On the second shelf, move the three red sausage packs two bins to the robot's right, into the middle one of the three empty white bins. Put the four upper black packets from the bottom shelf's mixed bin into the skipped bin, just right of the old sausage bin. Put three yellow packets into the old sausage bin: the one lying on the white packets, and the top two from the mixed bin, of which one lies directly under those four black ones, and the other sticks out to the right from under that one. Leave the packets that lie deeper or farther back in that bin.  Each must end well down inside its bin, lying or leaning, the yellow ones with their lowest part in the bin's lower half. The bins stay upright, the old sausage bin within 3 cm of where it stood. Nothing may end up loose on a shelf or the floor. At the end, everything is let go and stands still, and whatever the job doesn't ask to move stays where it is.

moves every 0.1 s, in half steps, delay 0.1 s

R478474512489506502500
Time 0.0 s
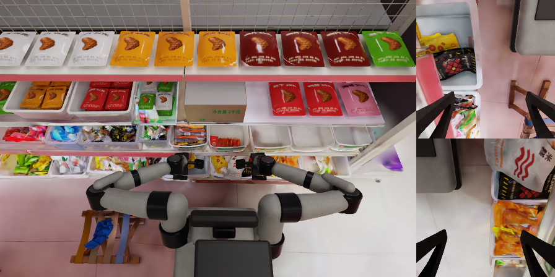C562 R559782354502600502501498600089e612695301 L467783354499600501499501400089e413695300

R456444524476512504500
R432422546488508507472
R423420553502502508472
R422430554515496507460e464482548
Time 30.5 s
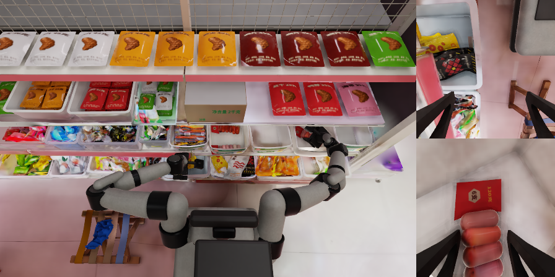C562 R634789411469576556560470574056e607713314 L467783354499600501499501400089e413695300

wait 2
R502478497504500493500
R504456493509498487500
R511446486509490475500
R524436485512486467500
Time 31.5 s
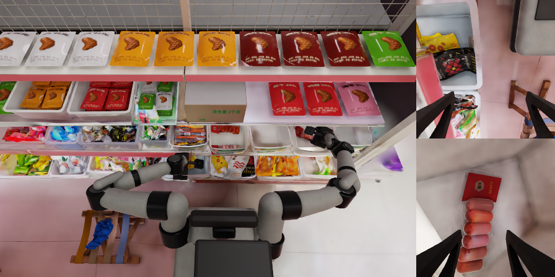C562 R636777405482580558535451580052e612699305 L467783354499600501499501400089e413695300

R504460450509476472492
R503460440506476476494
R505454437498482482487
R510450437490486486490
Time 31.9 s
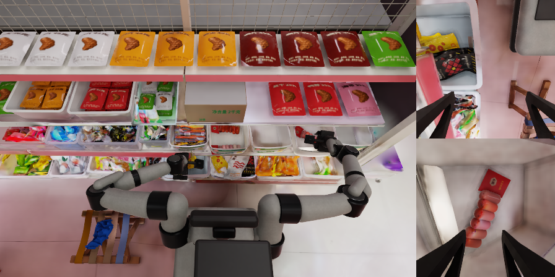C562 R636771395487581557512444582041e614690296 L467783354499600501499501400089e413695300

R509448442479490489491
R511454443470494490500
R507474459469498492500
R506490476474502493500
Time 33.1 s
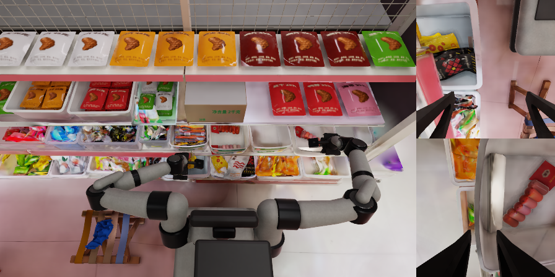C562 R638765377494598517502483598030e613682291 L467783354499600501499501400089e413695300

hold
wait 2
R498512496498500499500
R498526492496498499500
R497532493
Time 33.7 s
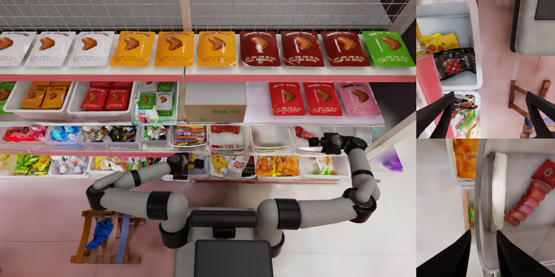C562 R639765377495599516503484599030e613683292 L467783354499600501499501400089e413695300

R496536495
R498534496
R501532496
R501522496
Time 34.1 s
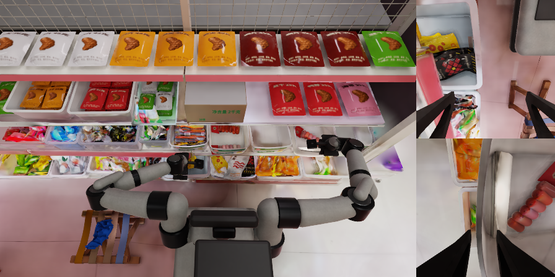C562 R638770377495599515502485599030e613684293 L467783354499600501499501400089e413695300

R499512497
R501506498500498500470
R501504498500498500470
R500504500500498500483
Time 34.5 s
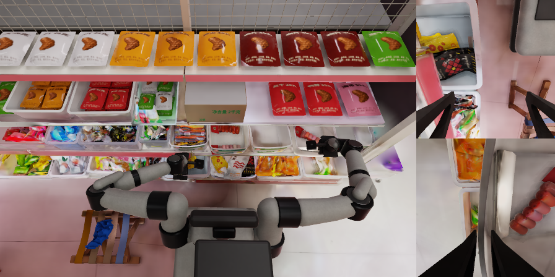C562 R638772377495599515502485599011e613685293 L467783354499600501499501400089e413695300

R498504499500498500495
R498504499500498500495
R498502499500500500495
R495502508500498500495
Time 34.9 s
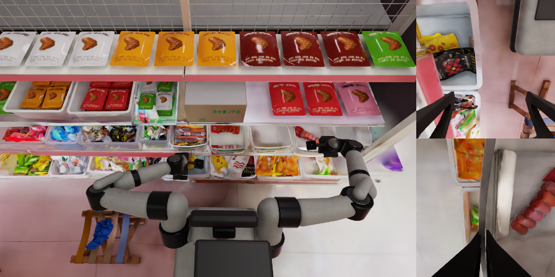C562 R638772377495599515501485599005e613685294 L467783354499600501499501400089e413695300

R492502516
R491504513
R490504512499496502495
R491504511
R491504511
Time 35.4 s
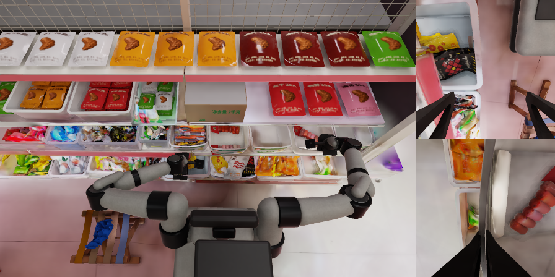C562 R638772380495599516500484599005e613686295 L467783354499600501499501400089e413695300

R491502506
R493504507497498501495
R493504507
R492504509498496499495
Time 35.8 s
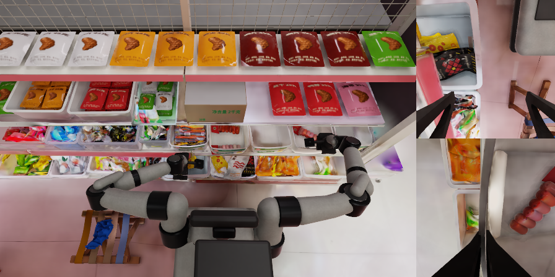C562 R637772381494599515499485599005e612687297 L467783354499600501499501400089e413695300

R490502508
R491502506
R493502503
R496504499497500501521
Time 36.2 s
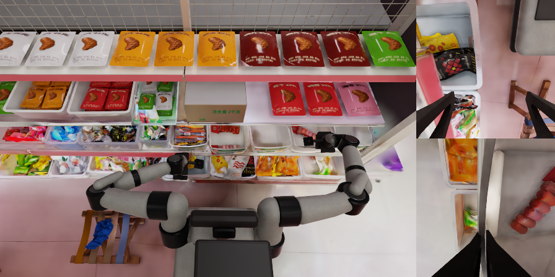C562 R636772383495599515498485599005e612687298 L467783354499600501499501400089e413695300

R497504498497500501521
R497502498499500502518
hold
R503496499
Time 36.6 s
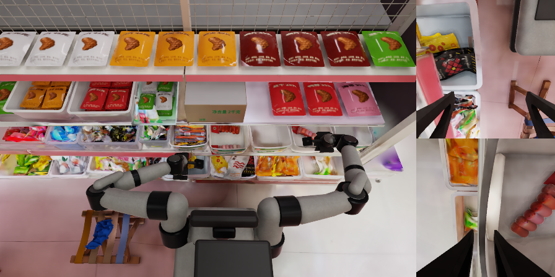C562 R635773383494599514497485599024e612687298 L467783354499600501499501400089e413695300

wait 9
R501478498507506497500
R502454497516512494500
R486440489520514494500
R472434484519512496500
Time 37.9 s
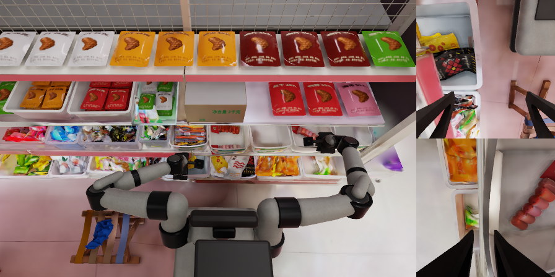C562 R635769381497598520502480598024e612684293 L467783354499600501499501400089e413695300

R440446478516510498496
R420454479515508503500
R393468485513502506492
R383476489510498507494
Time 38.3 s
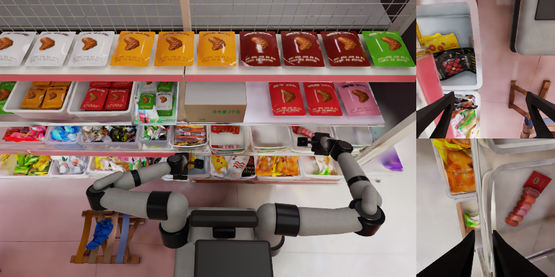C562 R623759377498596529509471595020e612676281 L467783354499600501499501400089e413695300

R370486492509494508491
R366490494509492508494
R360494492507492507494
R353496491507490507500
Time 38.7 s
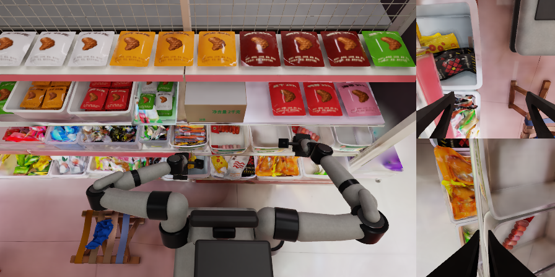C562 R598757375492594534508466594009e610674277 L467783354499600501499501400089e413695300

R347498494508486505492
R345498492509486504495
R350498496513486502500
R348498499517484499500
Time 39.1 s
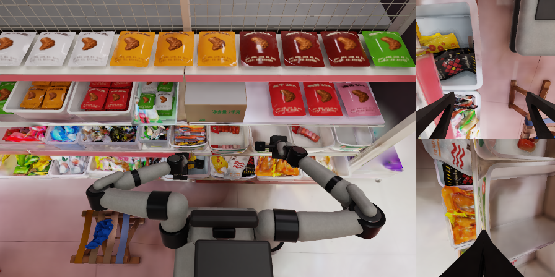C562 R570756374487591539503461592000e610674282 L467783354499600501499501400089e413695300

R356496509521484497500
R360496514521484497500
R376496526525486497500
R386498533527488499500
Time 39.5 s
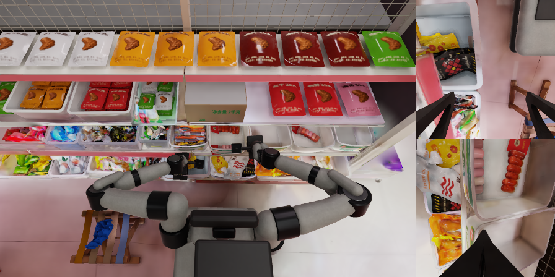C562 R545754378485584552494447585000e607678297 L467783354499600501499501400089e413695300

R408512538525496497500
R422526543523500498500e452548593
R451544547518506498514e453556579
R464550541514508497507
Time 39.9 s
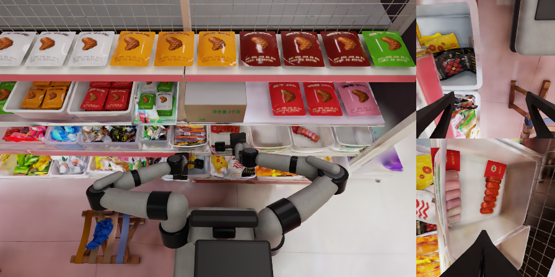C562 R529756387486574566492433574000e599687314 L467783354499600501499501400089e413695300

R472552539509510497508
R473542545509510497500
R475528550504508501511
R478522552499508504511
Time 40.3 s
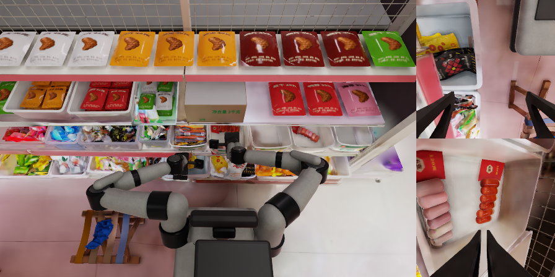C562 R525766395492571570496430571008e592697325 L467783354499600501499501400089e413695300

R481518555495508516522
R477524550489506524517
R486534541485506531525
R489538536484508535517
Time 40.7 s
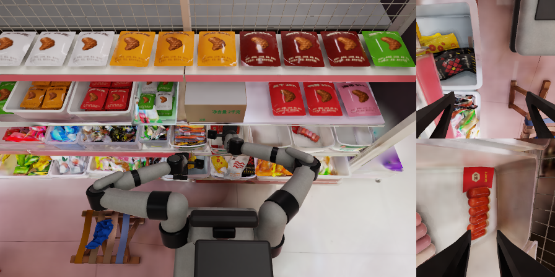C562 R522769407488572568509433573034e589704329 L467783354499600501499501400089e413695300

R493540533488508537522e513558494
R498542532489506536514
R503546528489506536515
R509544530489508536509
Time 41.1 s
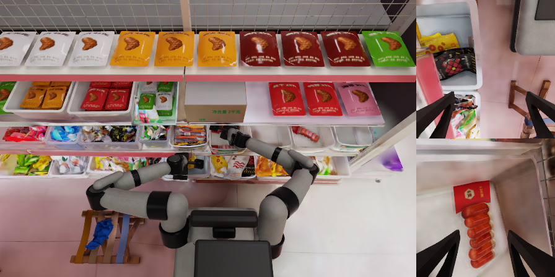C562 R520774415471572563529443577059e591713328 L467783354499600501499501400089e413695300

R510540525488508537513
R510540518485506538509
R507536512482502536510
R506532509479498532506
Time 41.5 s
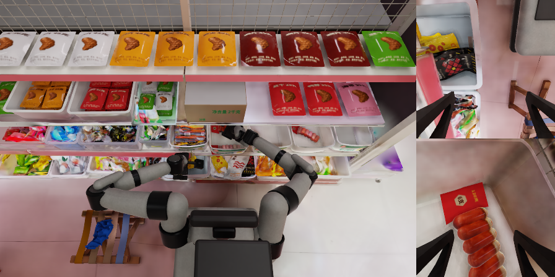C562 R521780421455567559545460580073e592722326 L467783354499600501499501400089e413695300

R499522504481496529500
R496514502483494527500
R491508496489494517500
R492504497497498505500
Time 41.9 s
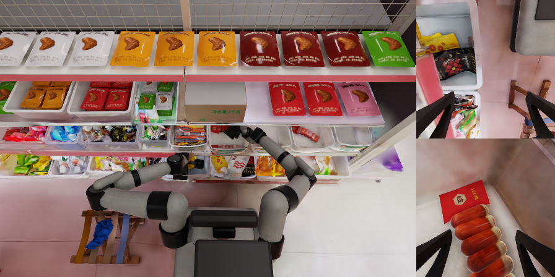C562 R523784422441564549549479585077e593725325 L467783354499600501499501400089e413695300

R491502496
R491500496
R491500496
R491500496
R494502498
R497502498
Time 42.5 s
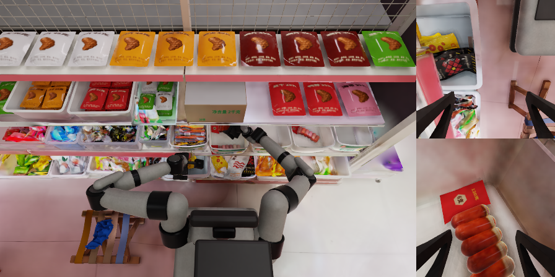C562 R523784422440564549549480585077e592726325 L467783354499600501499501400089e413695300

hold
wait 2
R500508500498500496500
R500516500497500493500
R497518501495500492500
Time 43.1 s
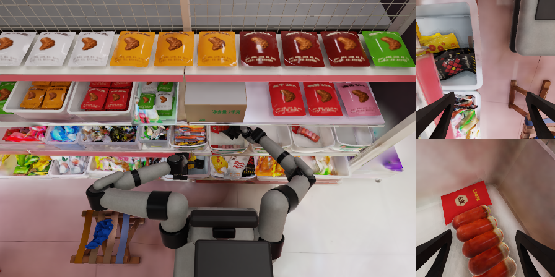C562 R522785422440564548548481585077e592726326 L467783354499600501499501400089e413695300

R502514501497500493500
R506510502499500494500
R505510503500500493500
R505514503498500492500
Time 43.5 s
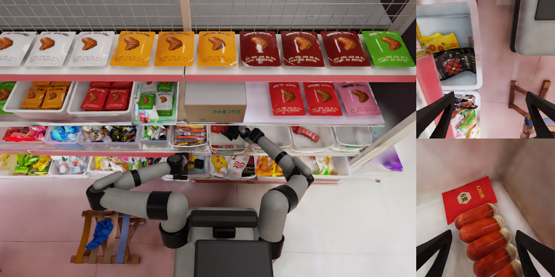C562 R521788421442567547548481586077e591727326 L467783354499600501499501400089e413695300

R503512502498500492500
R503510502498500492500
R504510501499500494500
R506510499
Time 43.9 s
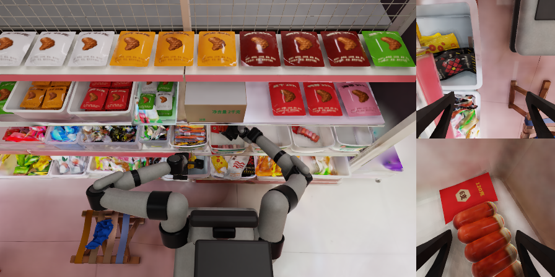C562 R521789422445569547548480586077e589726327 L467783354499600501499501400089e413695300

R507506500
R506504502
R507506500
R507506500
R507506500
R506504502
R504504501
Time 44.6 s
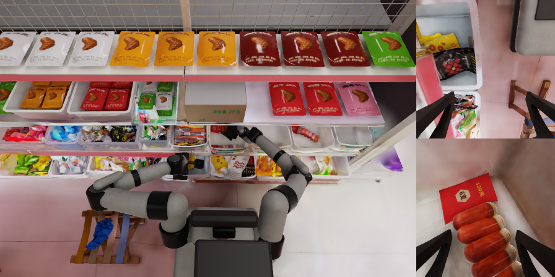C562 R521789422445569547547480586077e589726328 L467783354499600501499501400089e413695300

R503504499
R503504499
R503504499
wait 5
R501504498491500503500
R501506498484500506500
R501504498487502506460
R502502497493502503460
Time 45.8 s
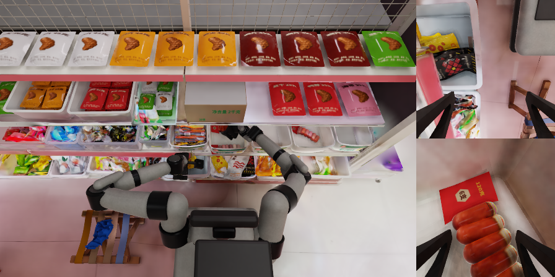C562 R521789422444571543547485587071e588726328 L467783354499600501499501400089e413695300

R503498502499502502460
R503500499499502502460
R503500499499502502460
R503498499499502502460
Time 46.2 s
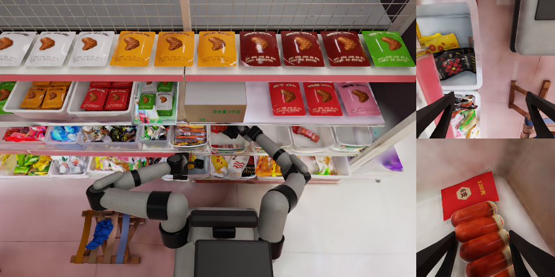C562 R521789422443571542547485587060e588726328 L467783354499600501499501400089e413695300

R503486499511510498490
R504476498524520496490
R498462482525514487490
R489450474518506480490
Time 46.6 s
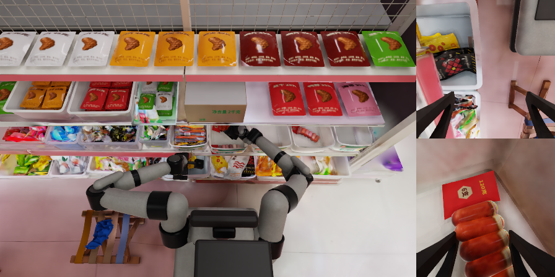C562 R524789422451569554553475581058e590726327 L467783354499600501499501400089e413695300

R491444470511498472490
R496436476511494469490
R493436481513492465490
R491442485514490464490
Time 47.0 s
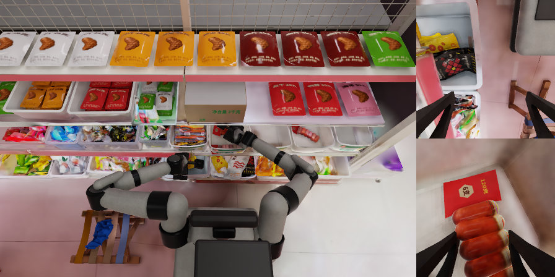C562 R524784414467576557546460580057e592720326 L467783354499600501499501400089e413695300

R485448483516490468490
R477446485518488469490
R474446485521486468490
R474446485522486469490
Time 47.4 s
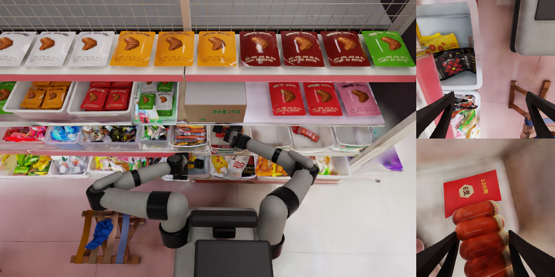C562 R526778410485577561529444578057e591712328 L467783354499600501499501400089e413695300

R475444479525486473490
R475444472525486473490
R479450467521486478490
R481452466517484485490e507484493
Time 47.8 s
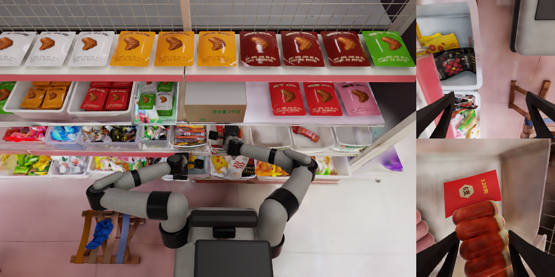C562 R525772405496571571509430571057e589707329 L467783354499600501499501400089e413695300

R488456464514486493490e520488484
R498468458508488495490
R502472456506490499490
R499458461505490503490
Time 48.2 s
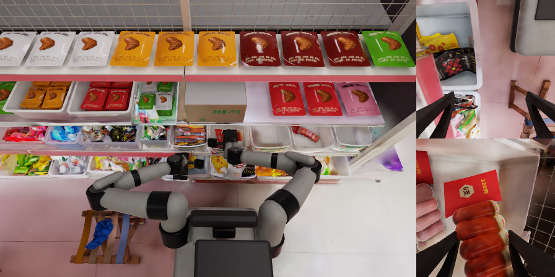C562 R524767397495566575498425566057e592704326 L467783354499600501499501400089e413695300

R500454464502488508490
R502454463498488511490e541468460
R505450463494490513490e543462452
R507446464492490516490
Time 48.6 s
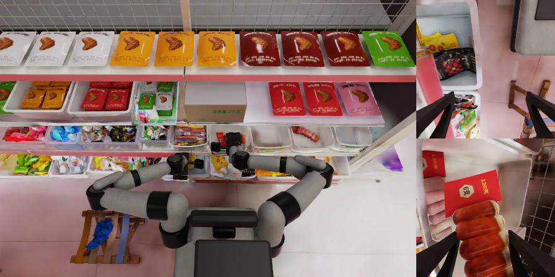C562 R526761390488567574496425567057e598698320 L467783354499600501499501400089e413695300

R520444465489492517490
R532446466487492516490
R554458468487498513490
R569468471485502512490e526432405
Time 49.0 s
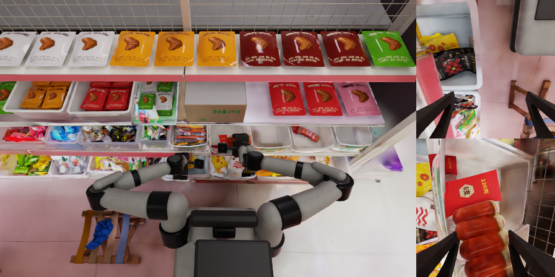C562 R531755384479571567499431572057e606690309 L467783354499600501499501400089e413695300

R588478471483506511490e519436398
R598480473486510510490
R623482480493516507490
R626486475493516507490
